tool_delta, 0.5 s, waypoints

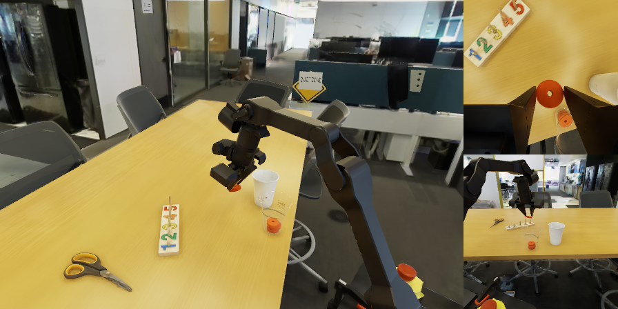R 19 410 679, -21 96 17, 60 -1 80, 33. Camera 559, 1 42 91, 100 -3 0

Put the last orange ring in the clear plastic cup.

R400563467495472524494
